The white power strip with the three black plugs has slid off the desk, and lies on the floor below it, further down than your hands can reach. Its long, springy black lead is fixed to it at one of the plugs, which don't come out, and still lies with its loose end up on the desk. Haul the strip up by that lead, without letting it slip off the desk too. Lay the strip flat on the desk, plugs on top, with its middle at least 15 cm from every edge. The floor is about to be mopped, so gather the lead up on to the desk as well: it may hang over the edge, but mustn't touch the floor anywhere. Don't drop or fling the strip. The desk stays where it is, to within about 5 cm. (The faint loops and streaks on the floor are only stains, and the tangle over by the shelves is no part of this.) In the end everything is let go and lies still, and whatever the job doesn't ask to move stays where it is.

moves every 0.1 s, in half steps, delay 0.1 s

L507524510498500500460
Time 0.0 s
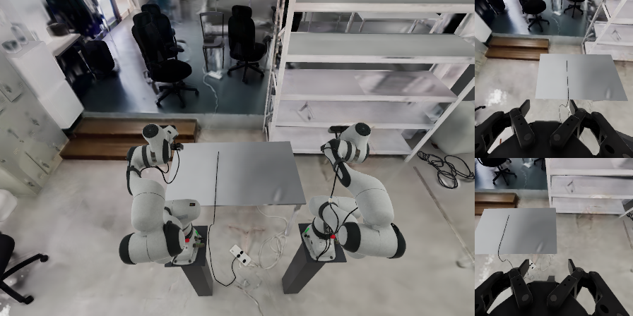C549 R632746474500588547600500501089e614703325 L402742474499586550600500503090e420701323

L513548521494502500460
L522574533492502501460
L529588542490502501477
L535592546488502499493
L530566536492502499500
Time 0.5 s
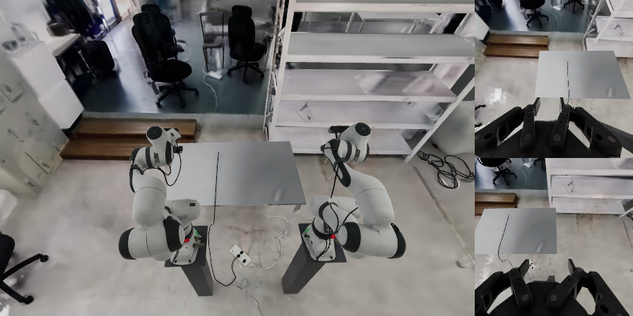C549 R632746474500588547600500501089e614703325 L403753478498589546600501502049e420697328

L532564536492502497500
L534566536494502496500
L539576538492500497500
L534562530494500496500
L536566530494500496500
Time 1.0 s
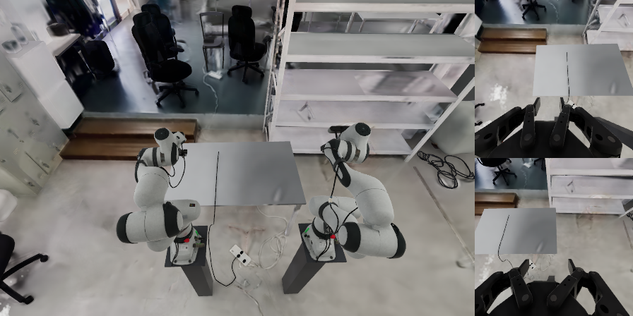C549 R632746474500588547600500501089e614703325 L407766483499591541600501500049e418688338

L536570532494500496500
L540580535492500497500
L536564528494500496500
L536568528494500496500
L538574530494500494500
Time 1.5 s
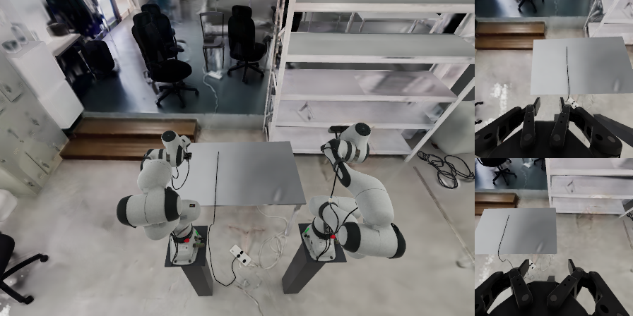C549 R632746474500588547600500501089e614703325 L410779487498593537600502499049e417681350

L540582531494500494500
L536566524494500494500
L536570524494500496500
L538574524494500496500
L540582527494500496500
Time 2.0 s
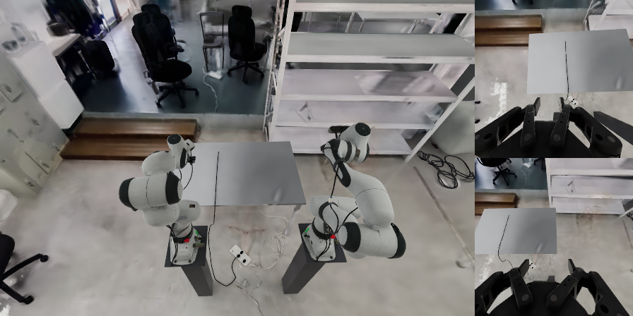C549 R632746474500588547600500501089e614703325 L414792490499594533600502497049e417676365

L534564524494498496500
L534570522494498494500
L536574524494498496500
L538582526494498496500
L534564524494498496500
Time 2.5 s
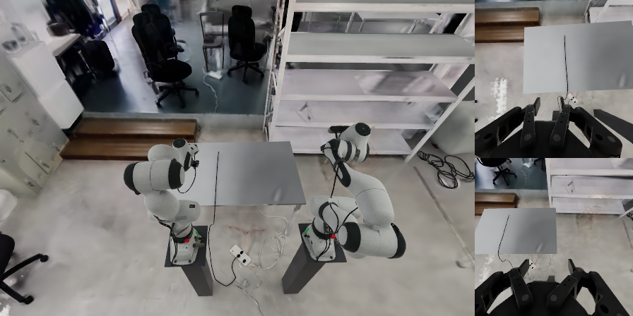C549 R632746474500588547600500501089e614703325 L418806492500596529600501496049e417674381

L534570524494500496500
L534576524494500496500
L535586522496500496500
L531568518
L531574514496498496500
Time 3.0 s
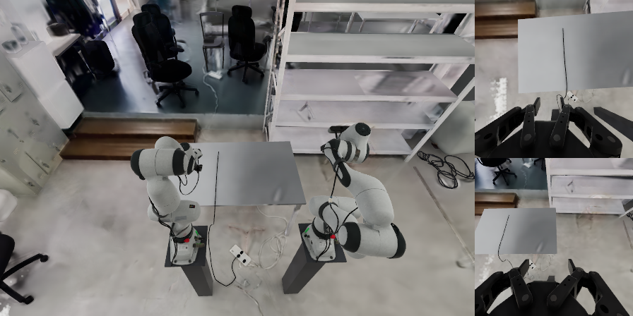C549 R632746474500588547600500501089e614703325 L422820493501597525600501494049e418675398

L531578512496498498500
L533588512496498498500
L527568510
L525574510496500498500
L521580509496502500500
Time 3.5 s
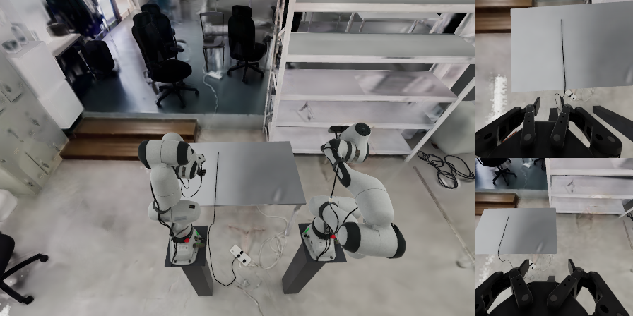C549 R632746474500588547600500501089e614703325 L426834493502598522600499495049e419680414

L522588507
L520570507
L522576507496502500500
L522580507
L524588506496502500500
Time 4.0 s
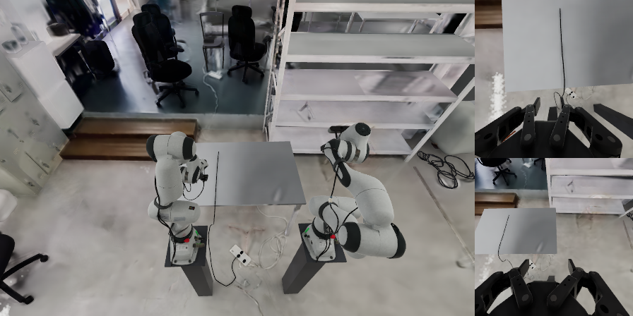C549 R632746474500588547600500501089e614703325 L429847492502598519600499494049e422687428

L520570507
L522576505
L522582505498500500500
L524590502
L518570503
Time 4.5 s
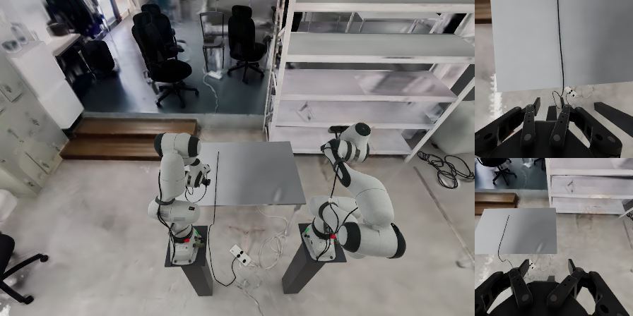C549 R632746474500588547600500501089e614703325 L432861491503599516600499493049e425697440

L520576503498500500500
L522580501
L524588500498502500500
L522570501
L524576498
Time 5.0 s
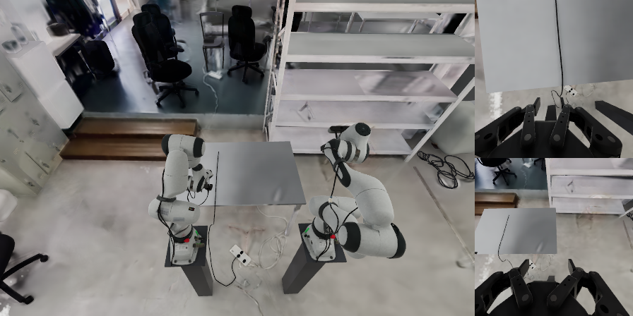C549 R632746474500588547600500501089e614703325 L435875489503599514600498491049e429709450

L526580498500500500500
L530588496
L526570498
L528576496500498500500
L528580494
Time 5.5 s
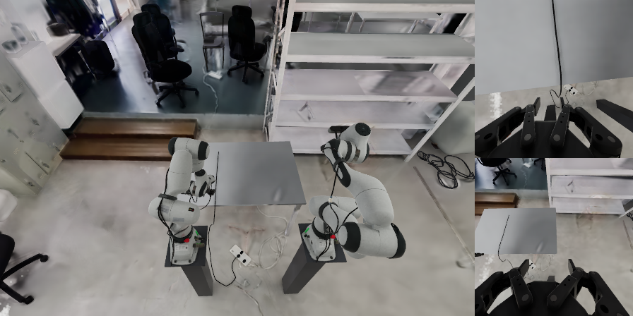C549 R632746474500588547600500501089e614703325 L438889487503599512599498489049e432722457

L530588494498498502500
L524570496
L526574494
L526578492
L525582490502498500500
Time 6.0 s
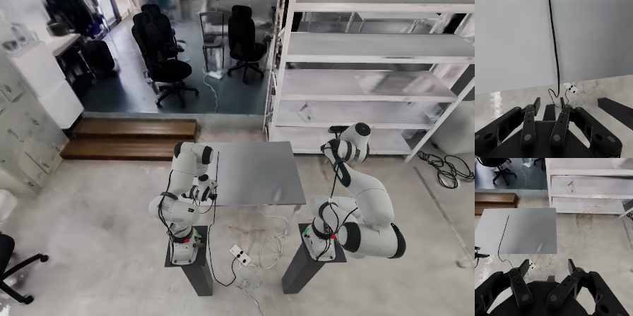C549 R632746474500588547600500501089e614703325 L442902485503599510599498488049e436735461

L522570493
L520564495
L518554497
L518546497
L516540497502498502500
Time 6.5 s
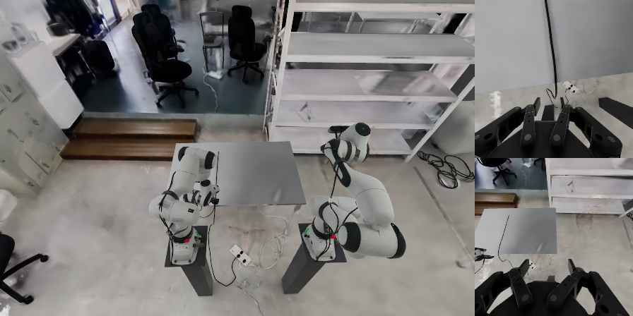C549 R632746474500588547600500501089e614703325 L445914482504599509599498487049e439746463

L516532497
L512526499
L512522499
L510520499
L510520499
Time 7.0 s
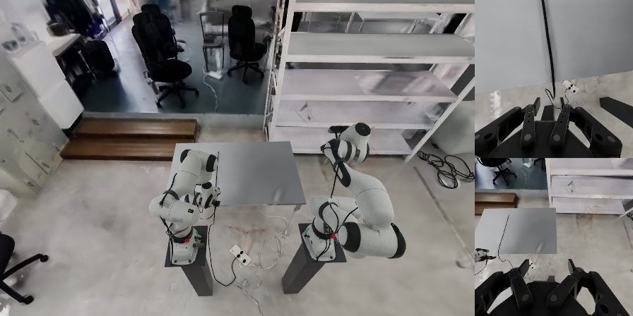C549 R632746474500588547600500501089e614703325 L446919481503600509599498486049e440752463

L510520499
L510514499
L508510499
L506504502
L506500502
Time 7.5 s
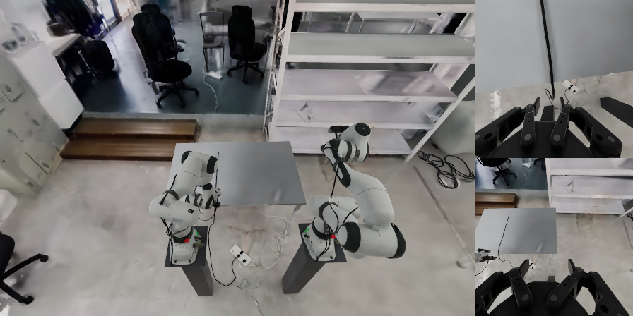C549 R632746474500588547600500501089e614703325 L447922481503600509599498486049e441754462

L506500502
L506498502
L506500500
L504500500
hold
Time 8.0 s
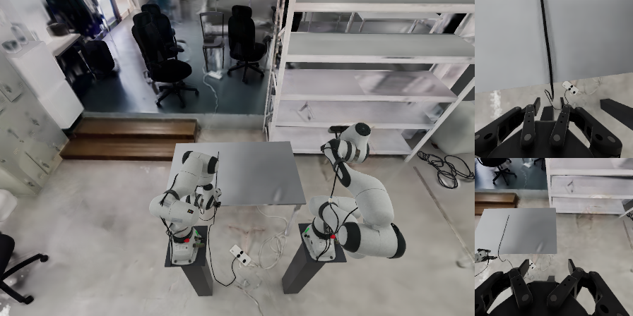C549 R632746474500588547600500501089e614703325 L448922481503599510599498488049e442754462

hold
L494500500
L494500500
L496500500
L496500500
L496500502
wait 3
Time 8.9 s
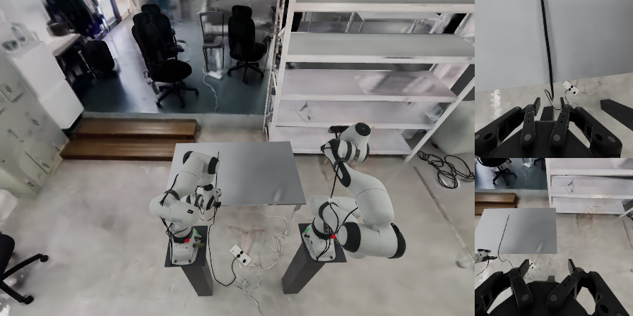C549 R632746474500588547600500501089e614703325 L447922481502599510599499488049e443755462

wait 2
L505528508
L507552514
L507570516498498498500
L507562510
L505560508
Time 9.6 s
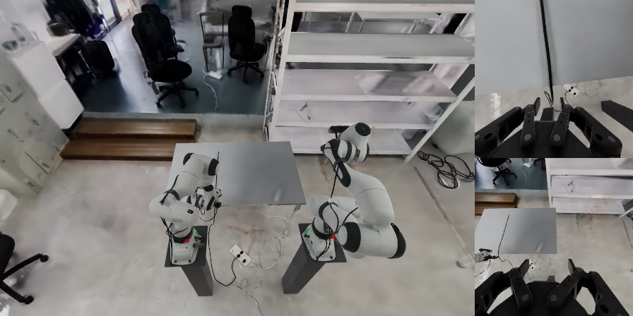C549 R632746474500588547600500501089e614703325 L448928483503599511599499489049e443760462

L506552506
L508544503
L510538503
L510534501
L510530499
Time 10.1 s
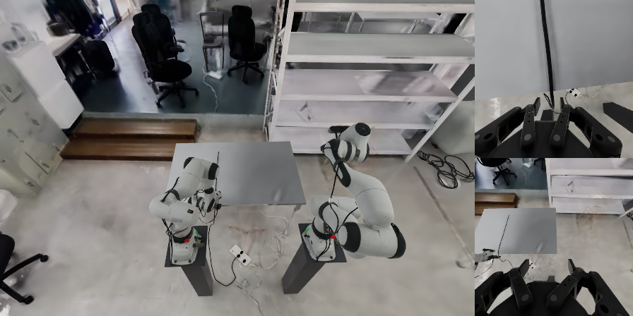C549 R632746474500588547600500501089e614703325 L448935484503599511599499489049e442768461

L510526499
L508526497
L508524497
L508520497
L508514497
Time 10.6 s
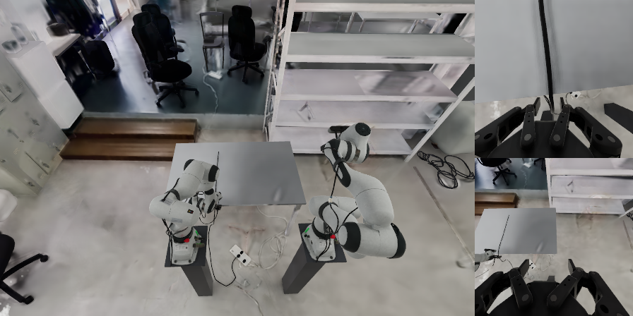C549 R632746474500588547600500501089e614703325 L448939484503599512599499489049e442772460

L508510497
L508506495
L508504495
L508502495
L506502498
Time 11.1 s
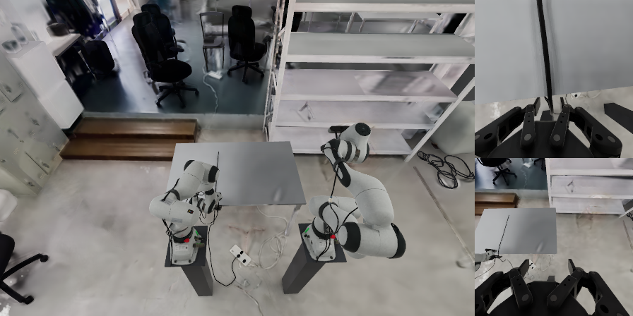C549 R632746474500588547600500501089e614703325 L448940484503599510599498489049e442773460

hold
hold
L500498500500502500460
L500498500500502500460
L500498500500502500460
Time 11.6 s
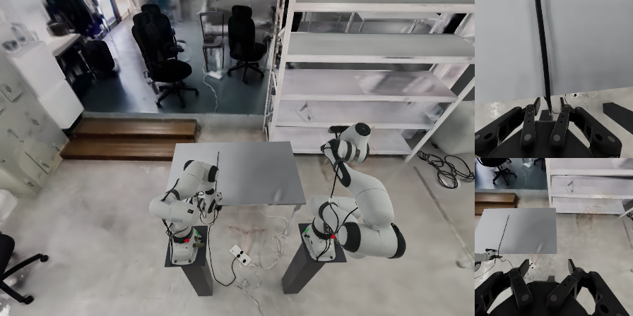C549 R632746474500588547600500501089e614703325 L449941484503599510599498490032e441773460

L500498500500502500468
L500498500500502500485
L500498500500502500492
L500498500500502500492
L500498500500502500492
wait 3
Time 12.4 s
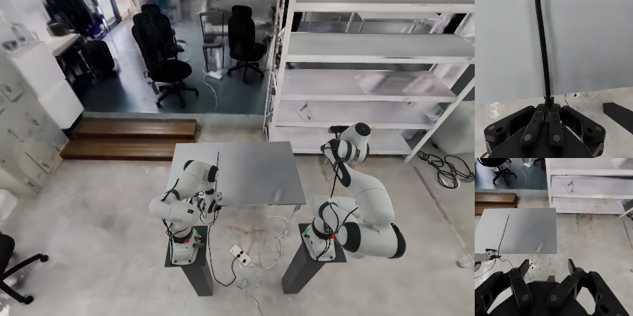C549 R632746474500588547600500501089e614703325 L449941484503599510599498489008e441773460

hold
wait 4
L502470498
L502440498
L511392491500496500493
L519348483500492500493
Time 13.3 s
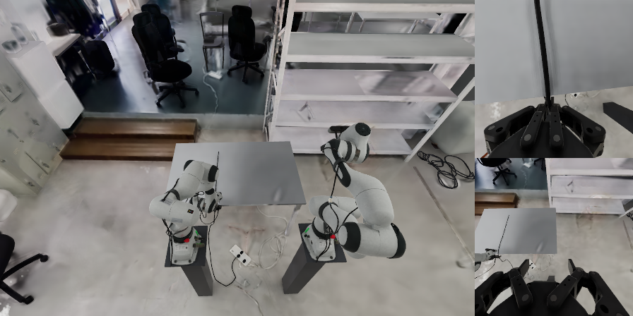C549 R632746474500588547600500501089e614703325 L449938485503599510599498489008e442768461

L530318470498486498493
L522350468498486500493
L523348460496482502493
L527348454496478502493
L539340445496474502493
